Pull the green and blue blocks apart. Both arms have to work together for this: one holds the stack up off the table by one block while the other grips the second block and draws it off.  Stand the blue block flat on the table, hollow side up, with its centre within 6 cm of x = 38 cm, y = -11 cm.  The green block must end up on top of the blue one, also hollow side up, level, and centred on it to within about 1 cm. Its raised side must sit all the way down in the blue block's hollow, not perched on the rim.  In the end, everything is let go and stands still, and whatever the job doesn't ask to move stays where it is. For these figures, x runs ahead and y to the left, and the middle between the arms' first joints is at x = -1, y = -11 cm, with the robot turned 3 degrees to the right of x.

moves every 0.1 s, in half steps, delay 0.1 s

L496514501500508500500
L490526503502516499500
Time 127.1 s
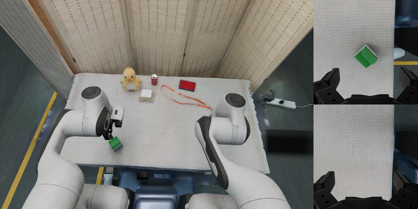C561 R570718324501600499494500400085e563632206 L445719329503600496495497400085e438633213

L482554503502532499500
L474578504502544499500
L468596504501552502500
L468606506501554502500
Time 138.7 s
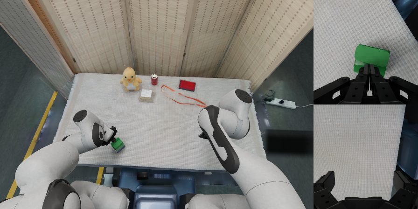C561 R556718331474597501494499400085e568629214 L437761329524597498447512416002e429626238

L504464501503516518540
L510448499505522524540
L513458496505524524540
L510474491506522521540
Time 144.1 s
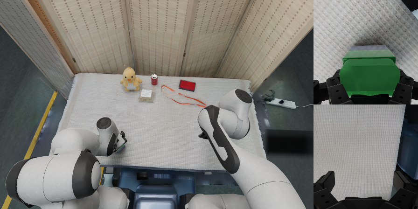C561 R556718331474597501494499400085e568629214 L439778328500600500428500431060e437625259

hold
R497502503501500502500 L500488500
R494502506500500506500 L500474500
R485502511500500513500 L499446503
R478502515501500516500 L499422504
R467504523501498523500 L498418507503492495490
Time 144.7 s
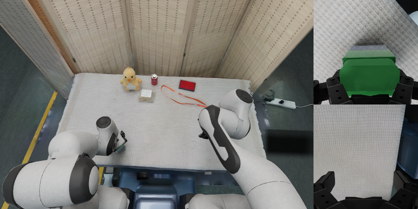C561 R556718331472596501494499400085e569629214 L440774327501600498428499431060e436625253

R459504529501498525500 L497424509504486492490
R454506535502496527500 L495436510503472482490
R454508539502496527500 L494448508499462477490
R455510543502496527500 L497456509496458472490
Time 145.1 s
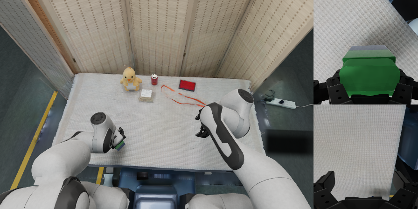C561 R551718333463593500494498400085e571628217 L440764327509600499436505423060e432625240

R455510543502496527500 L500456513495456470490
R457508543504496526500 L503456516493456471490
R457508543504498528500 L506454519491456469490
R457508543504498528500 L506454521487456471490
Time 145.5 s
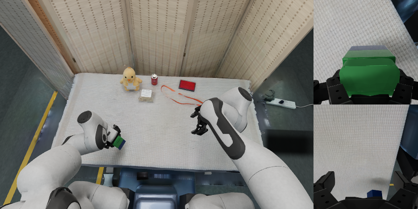C561 R546718336455589500495497400085e572626222 L441759327524597499453511412060e429626234

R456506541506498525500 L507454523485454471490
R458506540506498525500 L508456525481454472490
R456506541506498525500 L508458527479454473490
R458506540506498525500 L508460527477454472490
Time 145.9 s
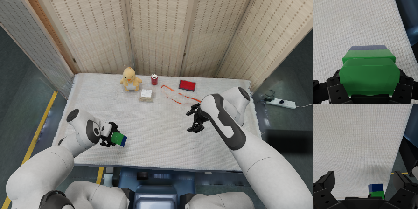C561 R539719340444583499496496400085e572625228 L444751329543590500477511403060e427627232

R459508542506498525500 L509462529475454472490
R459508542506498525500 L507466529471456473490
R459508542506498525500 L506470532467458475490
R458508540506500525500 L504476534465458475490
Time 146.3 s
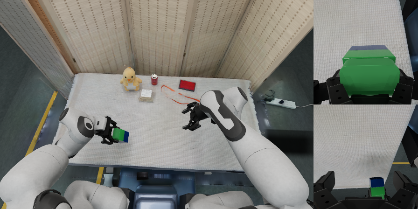C561 R534719344436577499497496400085e572625233 L448744331560580501498503400060e425627232

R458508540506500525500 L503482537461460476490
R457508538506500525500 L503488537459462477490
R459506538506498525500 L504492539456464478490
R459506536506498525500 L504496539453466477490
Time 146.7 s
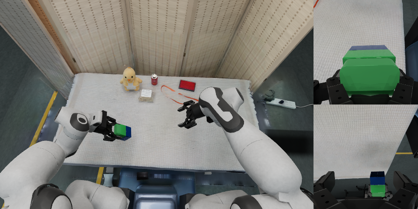C561 R528720347429570500497497400085e572624239 L452738334573568502515487402060e425627236

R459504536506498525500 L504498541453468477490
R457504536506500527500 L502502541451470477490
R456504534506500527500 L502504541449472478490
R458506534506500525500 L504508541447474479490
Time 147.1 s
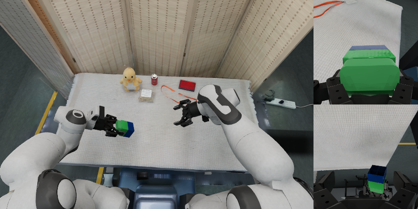C561 R523720350423564500498497400085e571624244 L455734338583556502523469408060e426626244

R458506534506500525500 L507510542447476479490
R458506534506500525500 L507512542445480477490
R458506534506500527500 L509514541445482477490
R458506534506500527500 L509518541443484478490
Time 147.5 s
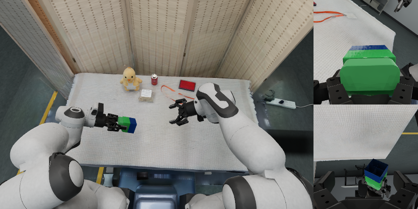C561 R516721352416554499499497400085e569625250 L460729343592539502525444421060e429625256

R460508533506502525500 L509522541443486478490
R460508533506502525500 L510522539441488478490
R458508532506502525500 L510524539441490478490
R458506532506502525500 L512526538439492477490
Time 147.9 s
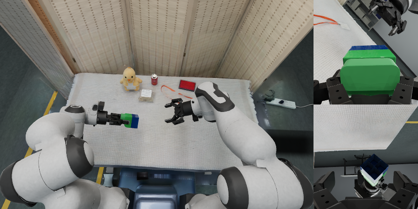C561 R510721354411546499500496400085e567625255 L463727347597525502520427435060e432627267

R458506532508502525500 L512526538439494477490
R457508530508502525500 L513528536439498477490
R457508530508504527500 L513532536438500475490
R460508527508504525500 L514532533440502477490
